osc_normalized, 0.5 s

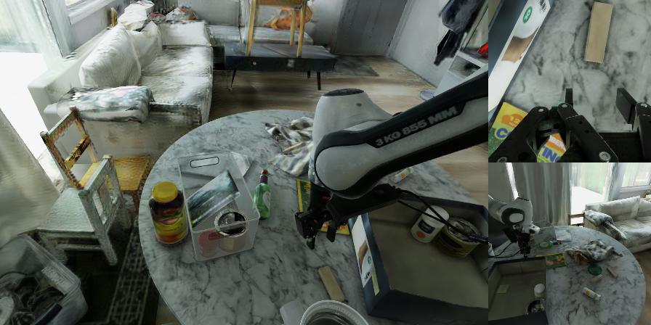R 536 70 63, -22 6 -97, 25 97 0, 53. Camera 369 461 587, 60 -50 -63, -60 -80 6

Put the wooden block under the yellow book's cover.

[-0.072, 0.027, -0.048, -0.002, 0.035, -0.100, -0.18]
